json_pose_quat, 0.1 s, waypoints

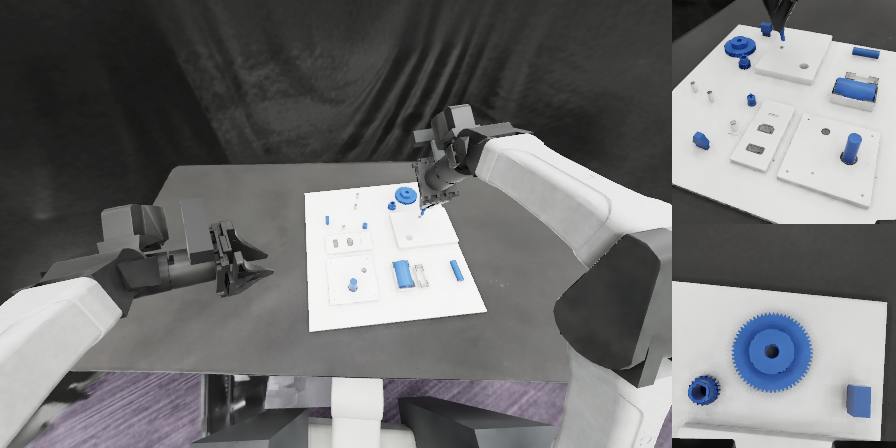R 507 -183 67, 44 6 -90, 13 -99 -1, 10. L 344 182 130, 37 -82 -43, -91 -41 0, 35. Camera 157 37 547, 54 1 -84, -4 -100 -4
{"right": {"position": [0.507, -0.183, 0.067], "rotation": [0.017, -0.972, -0.063, -0.227], "gripper": 0.010}, "left": {"position": [0.344, 0.182, 0.130], "rotation": [0.289, 0.710, -0.460, 0.448], "gripper": 0.035}}

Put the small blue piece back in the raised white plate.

{"right": {"position": [0.507, -0.181, 0.066], "rotation": [0.021, -0.971, -0.065, -0.228], "gripper": 0.000}, "left": {"rotation": [0.288, 0.712, -0.458, 0.447]}}
